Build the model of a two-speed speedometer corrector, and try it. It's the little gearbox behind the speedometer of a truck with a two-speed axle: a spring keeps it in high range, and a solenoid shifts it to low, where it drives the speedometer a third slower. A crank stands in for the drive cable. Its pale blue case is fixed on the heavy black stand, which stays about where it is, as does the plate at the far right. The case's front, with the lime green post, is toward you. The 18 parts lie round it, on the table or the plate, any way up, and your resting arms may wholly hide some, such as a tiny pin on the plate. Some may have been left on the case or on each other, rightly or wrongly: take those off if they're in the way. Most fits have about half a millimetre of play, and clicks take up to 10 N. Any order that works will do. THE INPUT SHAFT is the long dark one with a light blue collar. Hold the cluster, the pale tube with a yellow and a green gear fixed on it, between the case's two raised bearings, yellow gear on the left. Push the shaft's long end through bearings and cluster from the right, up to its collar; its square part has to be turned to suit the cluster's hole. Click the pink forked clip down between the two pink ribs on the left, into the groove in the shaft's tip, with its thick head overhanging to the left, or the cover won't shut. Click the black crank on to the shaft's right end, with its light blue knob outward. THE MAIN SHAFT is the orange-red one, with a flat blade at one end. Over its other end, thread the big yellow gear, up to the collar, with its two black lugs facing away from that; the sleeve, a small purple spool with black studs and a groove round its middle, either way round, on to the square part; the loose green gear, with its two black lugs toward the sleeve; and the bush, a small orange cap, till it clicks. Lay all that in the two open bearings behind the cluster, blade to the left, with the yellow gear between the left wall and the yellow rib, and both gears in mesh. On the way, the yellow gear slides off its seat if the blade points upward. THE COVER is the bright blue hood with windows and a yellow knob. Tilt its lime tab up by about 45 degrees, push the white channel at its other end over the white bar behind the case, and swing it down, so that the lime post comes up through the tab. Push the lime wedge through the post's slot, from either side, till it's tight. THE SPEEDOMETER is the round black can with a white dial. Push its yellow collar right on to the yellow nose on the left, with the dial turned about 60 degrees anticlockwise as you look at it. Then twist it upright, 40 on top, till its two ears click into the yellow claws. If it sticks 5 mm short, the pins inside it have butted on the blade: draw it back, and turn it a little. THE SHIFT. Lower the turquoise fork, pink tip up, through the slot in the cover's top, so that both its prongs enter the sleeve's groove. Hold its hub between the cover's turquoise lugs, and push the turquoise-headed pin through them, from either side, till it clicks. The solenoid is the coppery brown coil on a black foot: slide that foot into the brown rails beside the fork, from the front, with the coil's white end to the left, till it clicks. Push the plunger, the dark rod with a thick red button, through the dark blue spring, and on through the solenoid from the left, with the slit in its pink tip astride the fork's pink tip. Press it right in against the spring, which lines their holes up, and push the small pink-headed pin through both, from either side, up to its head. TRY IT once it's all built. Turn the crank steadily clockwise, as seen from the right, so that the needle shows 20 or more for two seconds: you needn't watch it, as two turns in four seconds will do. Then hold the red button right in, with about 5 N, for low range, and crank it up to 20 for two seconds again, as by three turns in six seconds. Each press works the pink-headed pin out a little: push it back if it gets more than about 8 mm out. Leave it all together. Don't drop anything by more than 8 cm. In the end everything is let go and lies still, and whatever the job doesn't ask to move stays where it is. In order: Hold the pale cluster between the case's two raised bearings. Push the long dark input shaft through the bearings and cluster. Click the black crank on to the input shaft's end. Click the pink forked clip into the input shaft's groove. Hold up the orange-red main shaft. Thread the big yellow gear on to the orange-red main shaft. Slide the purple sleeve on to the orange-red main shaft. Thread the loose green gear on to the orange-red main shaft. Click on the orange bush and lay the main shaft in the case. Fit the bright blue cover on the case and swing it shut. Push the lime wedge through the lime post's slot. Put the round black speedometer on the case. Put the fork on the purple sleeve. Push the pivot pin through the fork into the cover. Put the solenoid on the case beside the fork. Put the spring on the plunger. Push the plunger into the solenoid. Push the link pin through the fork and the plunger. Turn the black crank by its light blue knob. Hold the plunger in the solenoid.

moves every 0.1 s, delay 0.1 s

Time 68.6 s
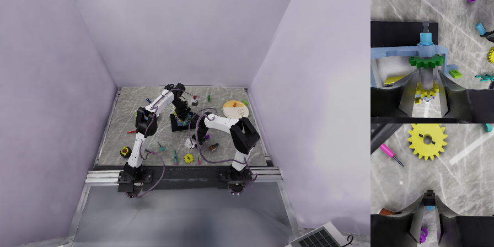C557 R521722351471588462419499559020 L501707398554583485515473405036

R501466506506502503490 L494462511503496497500
R502459512512505506490 L491454515505494494500
R505461518518507509490 L489460520507491491500
R507463523521509511490 L492462527510489488500
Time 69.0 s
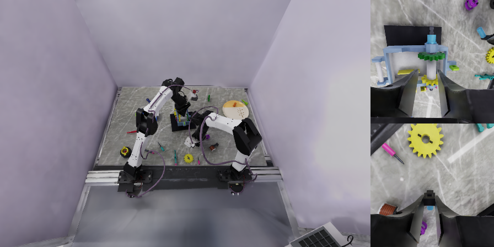C557 R521715353468589469420492560020 L499696404557582493518478404036

R510474529522511512490 L496471534513488485500
R510480535523511512490 L500472541517488483500
R509484541524511513490 L504479545521489480500
R507483545526511513490 L507485550523489479500
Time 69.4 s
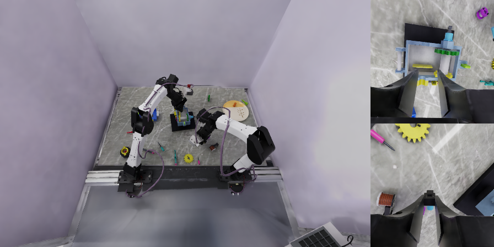C557 R525710359458590488428475565020 L496695413564577506529483406036

R506483549527512514490 L507494545523491479500
R505483551528512515490 L509495543524491479500
R504483553528512516490 L510487532521494483500
R504482554529512516490 L510475524518497487500
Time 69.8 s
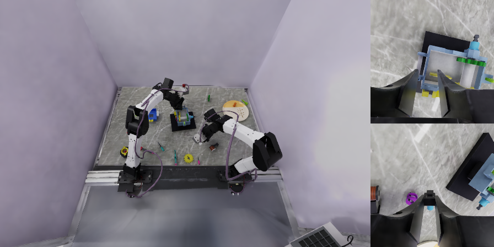C557 R529711370449585510439456566020 L495703422572566522537491407036

R502481555529511517490 L509472516514499491500
R501479556530512517490 L507473510511500493500
R499477556531512518490 L505477505508501495500
R497474555532512519490 L504479502506501496500
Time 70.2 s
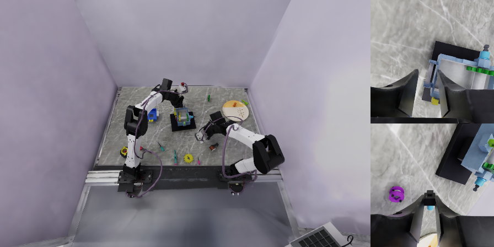C557 R531714381442575531452438562020 L496701426574561528538496408036

R495472554532512519490 L502481501505501496500
R494472553531513519490 L502485500504500497500
R491472550531513519490 L501492500503500498500
R489469547532513520490
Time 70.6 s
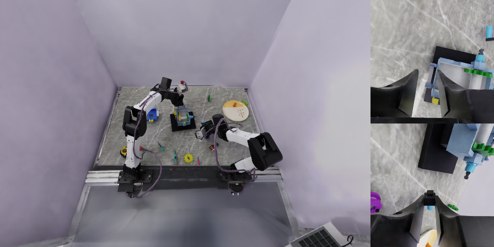C557 R530716391438560550467422553020 L497695426576557530537500407036

R485464542533513521490 L499505501
R484460538532513521490 L499507500
R484455530529510519490 L499507499
R486452525525508517490 L499506499
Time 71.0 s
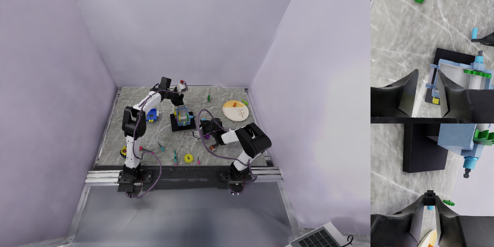C557 R527719399438542566483410541020 L497695426577556531537500407036

R488453519522507514490 L499506500
R488459515518506512490 L500504501
R489467511515504510490 L500504501
R490471509512504508490 L500504500
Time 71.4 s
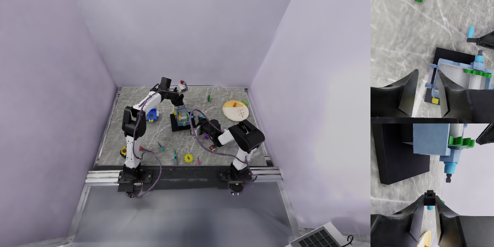C557 R523715402438532572490406533020 L497695426577557531537500407036

R491471508511503508490 L499503501
R490471507510503507490 L499504501
R492472508509502507490 L500503501
R495474508509502506490 L500503500
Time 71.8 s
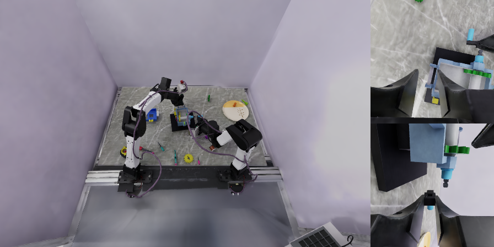C557 R521714401438530573491405531020 L497695426577557531537500407036

R496474509509502506490 L500503500
R496474509509502506490 L499503501
R496474509508502506490 L499503501
R496473509508501506490 L500503501
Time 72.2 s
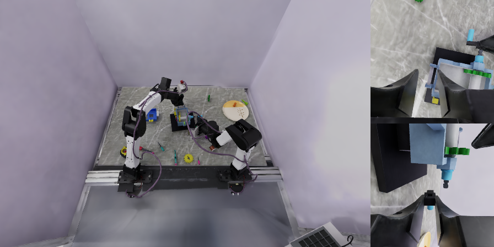C557 R522714402439529574492405531020 L497695426577557531537500407036

R495475508508501506490 L500503500
R496477507507500505490 L500502500
R497483504506500503490
R499490502503500502490
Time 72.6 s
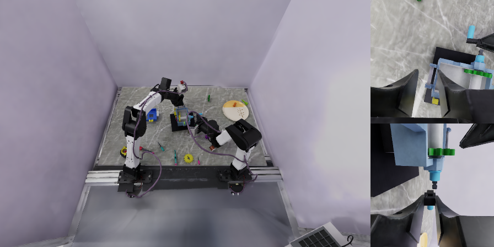C557 R520709404438522575496403526020 L497696426576557530537500407036

R500495500
R500497500
hold
hold
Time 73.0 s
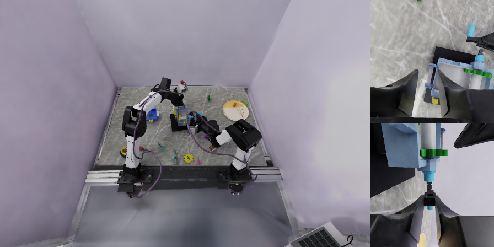C557 R520708404438521576497403524020 L497696426576557530537499407036

R498499499
R495500498
R494501498
R494502498500501499490
R496503500
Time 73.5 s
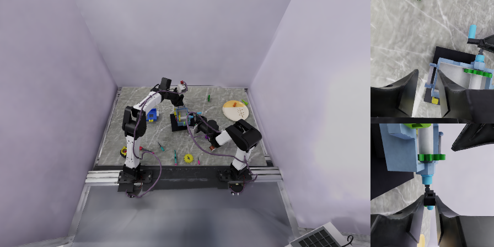C557 R518707403437520575497403523020 L497696426576557530537499407036

R496505500
R498505501
R499506501
R500507500
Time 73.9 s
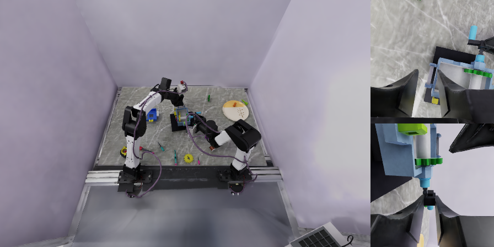C557 R518706403439519576498403523020 L497696426576557530537499407036

R499507500
R499507500
R499507500
R499507500
R499508499
R500508499
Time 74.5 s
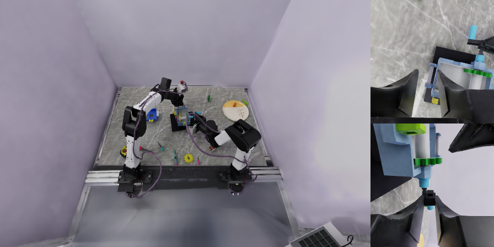C557 R518707404439520577497403523020 L497696426576557530537500407036

R500506499
R500503499
hold
hold
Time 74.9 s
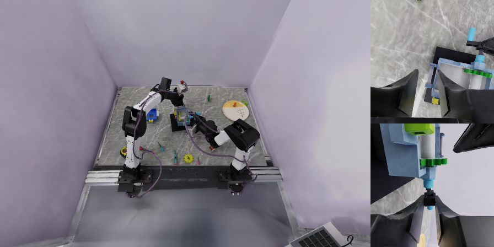C557 R518708403439521576497403524020 L497696426576557530537500407036

hold
hold
R501501500
R502502501
R502502500
R502501500
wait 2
R500499500
R499499500
R498499499
R497499499
R496499500
R496499500
R493499500
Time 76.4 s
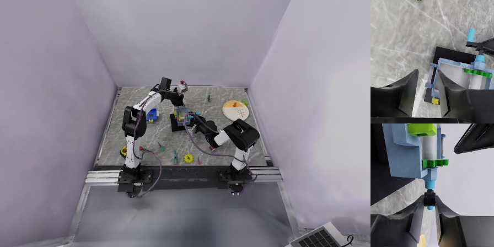C557 R517708403438521576497403524020 L497696426576557530537500407036

R492499500
R490500500
R490500500
R491500500
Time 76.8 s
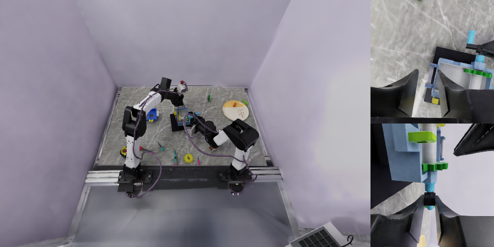C557 R516708403440521577497403523020 L497696426576557530537500407036

R491499500
R491499500
R491499500
R491499500
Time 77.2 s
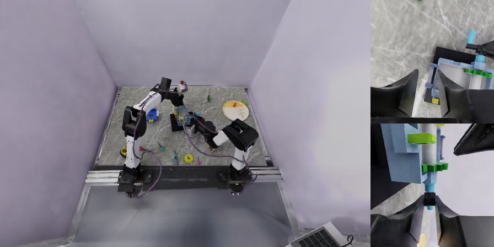C557 R516708403441520578497403523020 L497696426576557530537500407036

R491499500
R492500499
R496500500
hold
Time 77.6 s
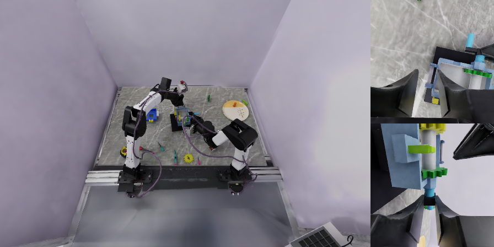C557 R514708403439521577497403523020 L497696426576557530537500407036

hold
R502501501500501499490
R505502502499503499490
R505502502499503499517
R505502502499503499517
R505502502499502499516
R507503501
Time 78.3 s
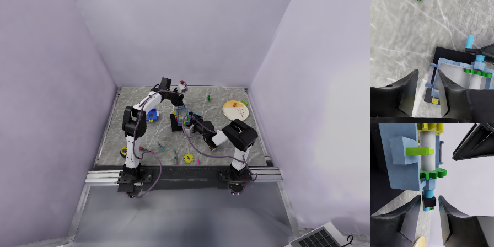C557 R513708403439520577497403523036 L497696426576557530537500407036

R508504500
R507503500
R505502499
R507494489
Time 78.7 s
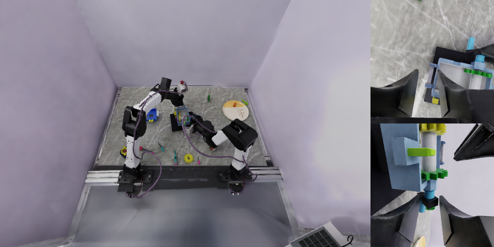C557 R513708403439522577496403524036 L497696426576557530537500407036

R510486479
R516482475495505500500
R519480477489509501500
R522487483483513502500
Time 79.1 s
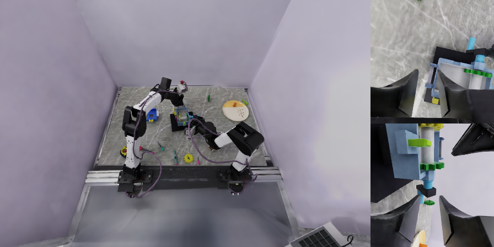C557 R517702398441522578498403526036 L497696426576557530537500407036

R528500485477516501500
R533510488474518500500
R535511490474519500500
R537509491474519501500
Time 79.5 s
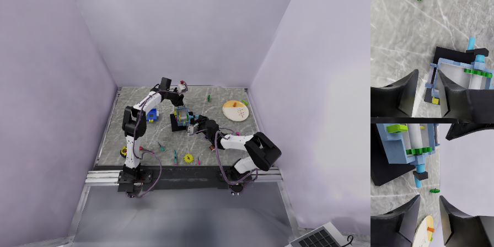C557 R524700394452536580505410544036 L497696426576557530537500407036

R538508491475519502500
R542507493476520502500
R542507492476520503500
R542507492477520503500
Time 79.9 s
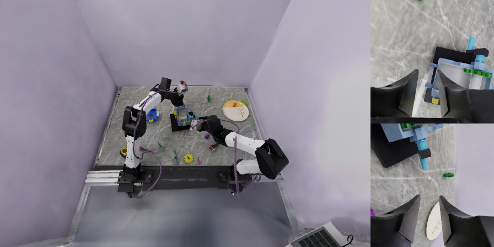C557 R535700392465552578517422560036 L497696426576557530537500407036

R541506492477520504500
R540506492478520504500
R539505491479519505500
R538505491480519506500
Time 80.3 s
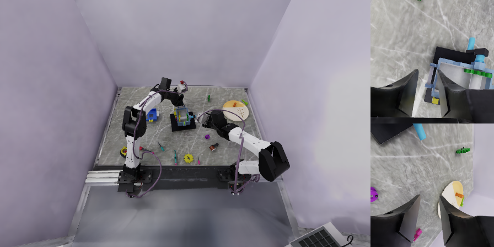C557 R547701392480566573533435568036 L497696426576557530537500407036

R537507491480519506500
R536508492480519506500
R534510493479519507500
R534512492479518507500
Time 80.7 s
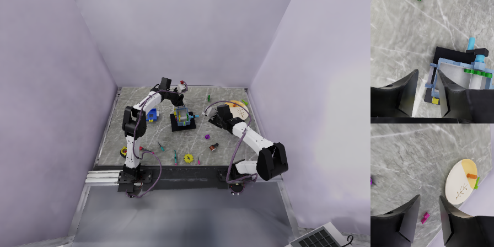C557 R560701392491576564551448569036 L497696426576557530537500407036

R533512492480518507500
R532511491481518507500
R530511492481519507500
R529511492481519507500
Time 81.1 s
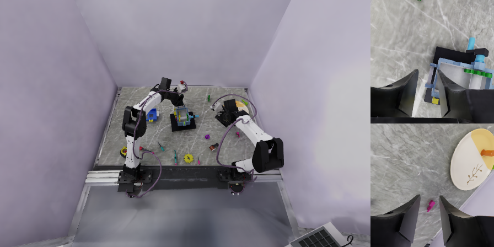C557 R571703392499586552567462564036 L497696426576557530537500407036

R528511492482520508500
R527512491482520508500
R526512491482520508500
R525512491482520508500
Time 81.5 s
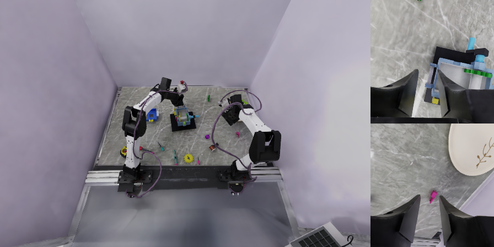C557 R581706392504592538581475552036 L497696426576557530537500407036

R524513491482521507500
R522514489483521507500
R520514488483521507500
R518514487483521507500
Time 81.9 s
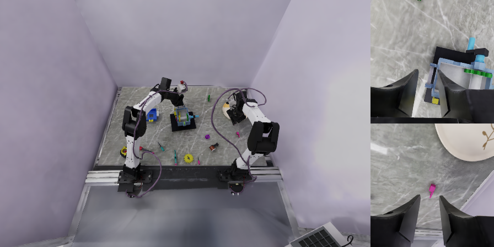C557 R590710392507597521593486534036 L497696426576557530537500407036

R517514488483522507500
R514514488483522507500
R511514487484520507500
R507511486486516506500
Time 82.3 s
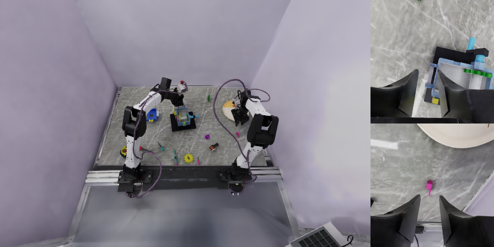C557 R595714392506599509598492517036 L497696426576557530537500407036

R502509487489511505500
R499508488492507504500
R498508489494505504500
R499509490494504504500
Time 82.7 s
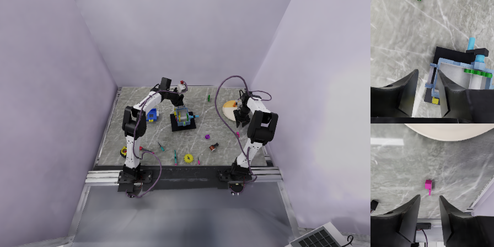C557 R596716390505600503600495508036 L497696426576557530537500407036

R500512490494504504500
R499513490494503504500
R498511490494502503500
R497509490495501503500
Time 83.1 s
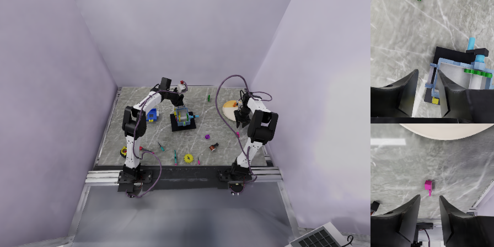C557 R597717390504600502600496504036 L497696426576557530537500407036

R497508490495500503500
R497508490495500503500
R497507490495500503500
R497507491495500503500
R498507491495500502500
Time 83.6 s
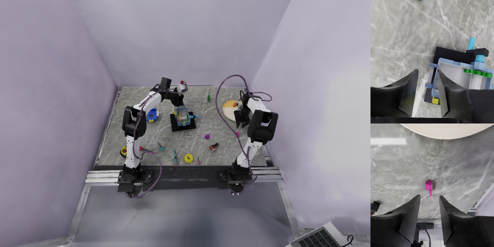C557 R597718389503600501600497504036 L497696426576557530537500407036

R499505494497500502500
R499502495
R500499497
R500498498
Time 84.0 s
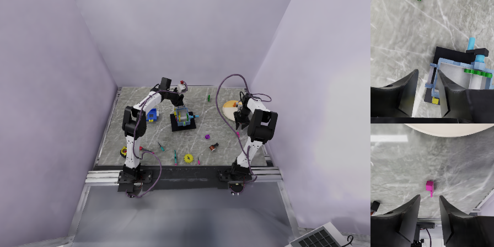C557 R597720388502600498600498503036 L497696426576557530537500407036

R500498498
R500498499
hold
hold
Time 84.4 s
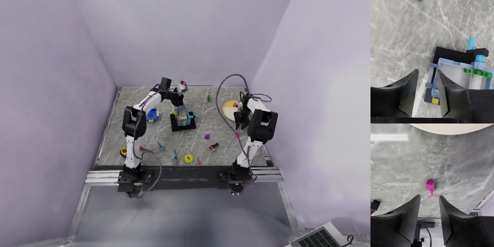C557 R596720388501600497600499503036 L497696426576557530537500407036

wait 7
R500507498
R500514496
R499519494
R500515499
R502512504504500498500
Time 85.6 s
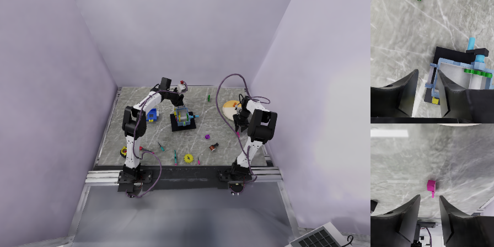C557 R596724384501600494600500504036 L497696426576557530537500407036

R503510507504500498500
R503511505504500498500
R503510504503500499500
R503510504503500499500
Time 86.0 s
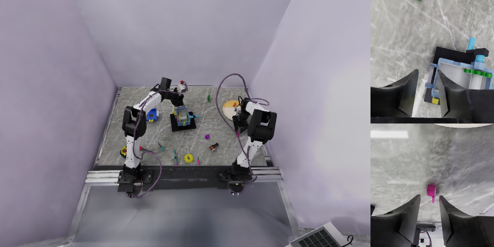C557 R596727384501600495600499504036 L497696426576557530537500407036

R503509504
R502511504
R502510503
R502507504
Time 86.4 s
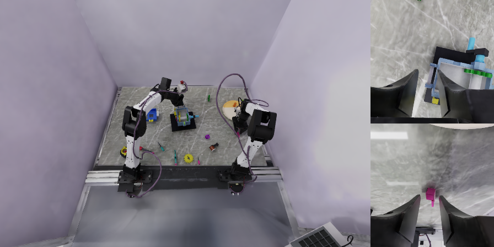C557 R596729384501600496600499504036 L497696426576557530537500407036

R502505504
R502504504
R501504503
R501504503
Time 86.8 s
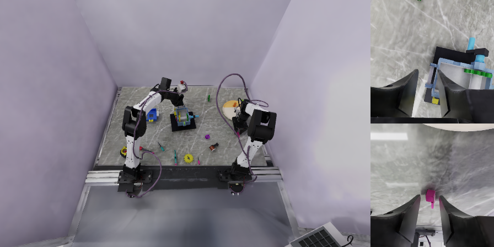C557 R596729384501600497600499504036 L497696426576557530537500407036

R501504502
R501503501
R501503500
R500502500
